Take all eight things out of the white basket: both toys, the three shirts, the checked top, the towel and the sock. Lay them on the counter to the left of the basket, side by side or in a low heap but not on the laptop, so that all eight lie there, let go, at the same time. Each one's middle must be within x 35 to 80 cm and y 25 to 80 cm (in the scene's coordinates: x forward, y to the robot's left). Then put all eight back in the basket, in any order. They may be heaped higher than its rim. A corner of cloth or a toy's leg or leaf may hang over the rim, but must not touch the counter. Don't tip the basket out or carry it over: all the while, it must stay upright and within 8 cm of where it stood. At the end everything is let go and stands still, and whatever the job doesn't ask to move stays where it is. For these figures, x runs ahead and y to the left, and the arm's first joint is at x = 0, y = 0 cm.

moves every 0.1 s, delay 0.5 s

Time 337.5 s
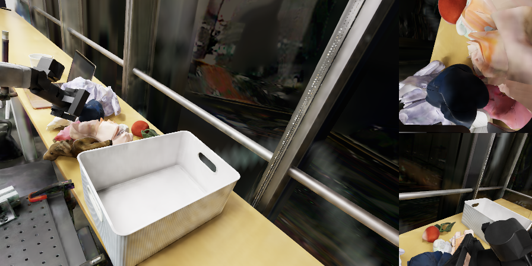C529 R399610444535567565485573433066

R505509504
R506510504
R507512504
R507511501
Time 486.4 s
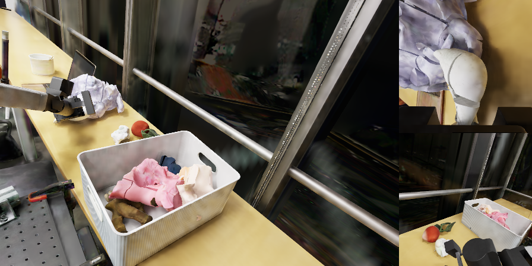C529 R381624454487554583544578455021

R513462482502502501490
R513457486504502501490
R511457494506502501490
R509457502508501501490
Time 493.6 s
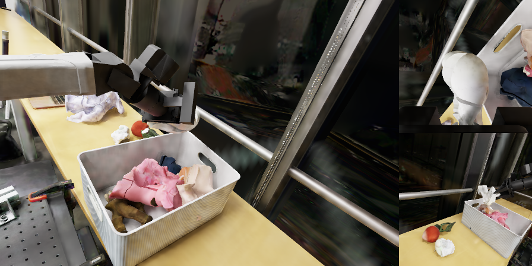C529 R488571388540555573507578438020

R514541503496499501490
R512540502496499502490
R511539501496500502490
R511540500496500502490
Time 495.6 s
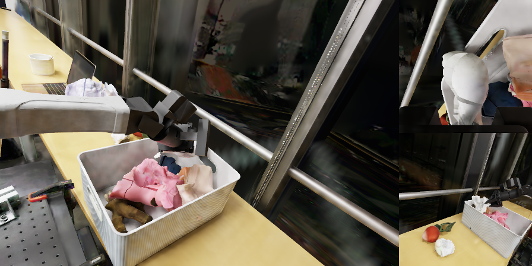C529 R499594390538559571505576435020

R499497500
R498497500
R498497500
R498497500
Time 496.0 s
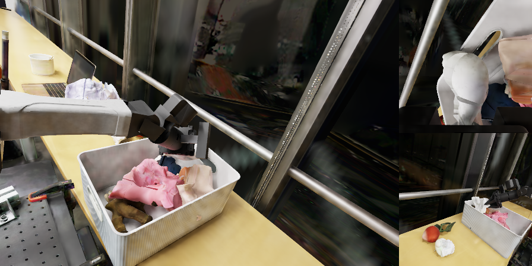C529 R500595390539559571505575434020

R498496500
R498496500
R498496500
R494499499498500502490
R489501498496500503490
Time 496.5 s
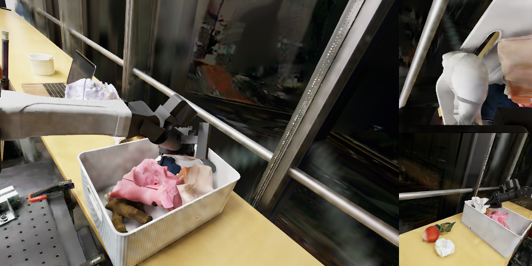C529 R501595390539559571505575434020

R486506496494500504490
R484509496493500505490
R483510496492500505490
R485512496493500504490
R487512496493500504490
R489513496494500504490
R491512496494500504490
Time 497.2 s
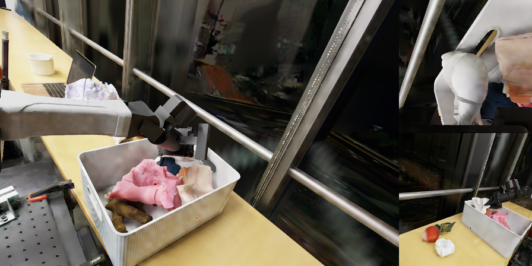C529 R500596390539561570504574433020

R491514496494500504490
R492513496494500504490
R493512497495500503490
R493511497495500503490
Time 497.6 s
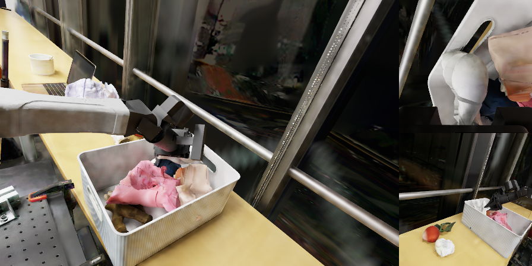C529 R497599390537565567502571430020

R494510497496500503532
R494510497496500503532
R494510497496500503524
R495509498497499503500
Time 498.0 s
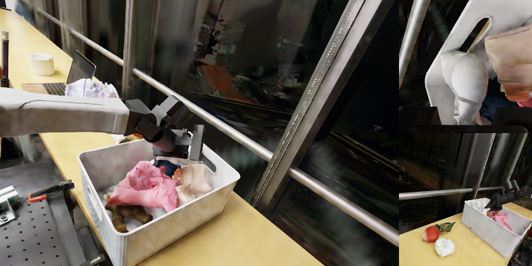C529 R496600390537566566501570429020

R496506500
R497504501
R499503502
R500501503
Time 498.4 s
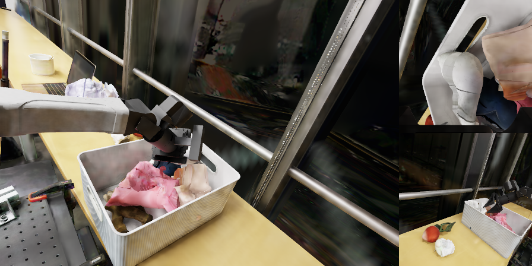C529 R496601389537568563500568427052

R501500503
R502501503
R502500502
R501502502
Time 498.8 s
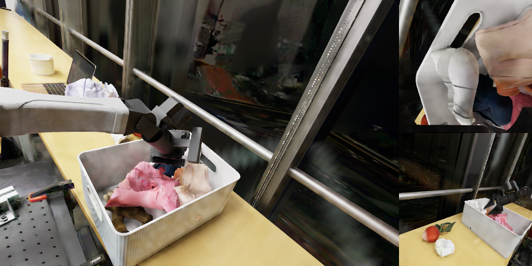C529 R495602388536570562499567425050

R501504501
R500504501
R500503501
hold
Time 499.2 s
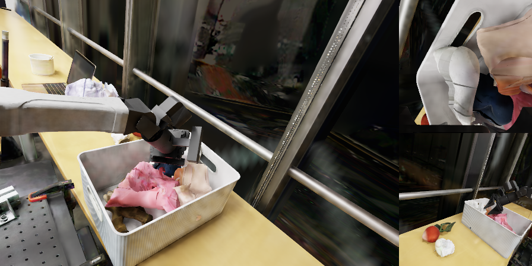C529 R495601388536570562499567426050

hold
hold
hold
R495488491
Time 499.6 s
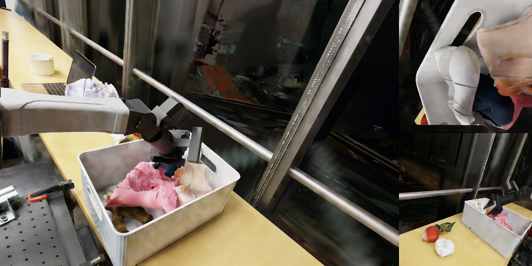C529 R495602388535570562499567425050

R490479482
R478463474499498497500
R469442471499496493500
R460425479497492487505
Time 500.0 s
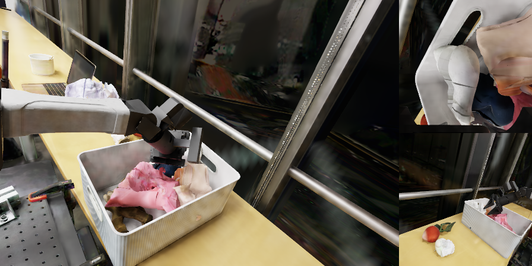C529 R495602388535570562499567426050

R470437486498494488505
R465444492495492487500
R460466499492490488500
R455477502489487488500
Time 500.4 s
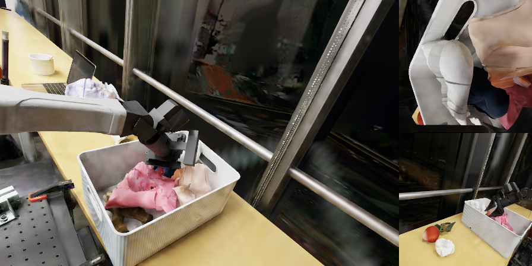C529 R489601385532572561500565424050

R463479500491489489500
R464482501492488487500
R466484502493488486500
R475488499494491488500
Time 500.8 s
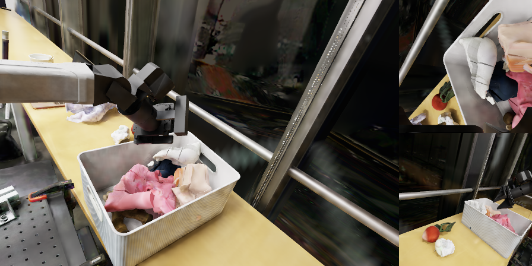C529 R481583384536567565514565425055

R472491505495489487500
R471494509495487486500
R478494506496490487500
R476491511497488486500
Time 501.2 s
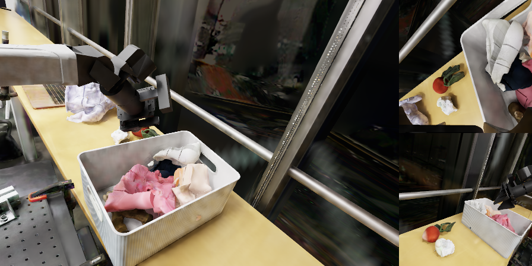C529 R469580389532568566532557425055

R476490513498487484500
R483489508499490485500
R480494511499489485505
R479495514499488484505
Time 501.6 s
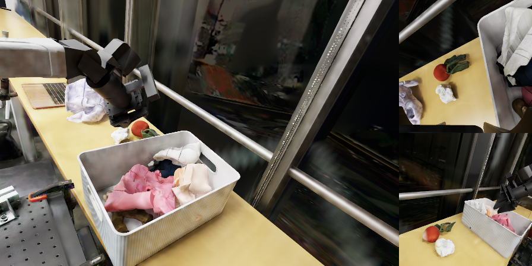C529 R457583394527570566550548428055

R485492511500490485500
R484496515501489484500
R485503517500488484500
R490505513500491485500
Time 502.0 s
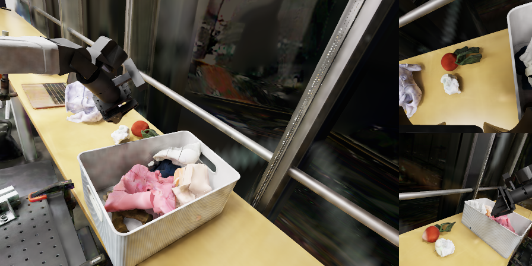C529 R449584400524570568563542434056

R490511517500490485500
R492519521499490485500
R495525521498491485500
R496533523497491485500
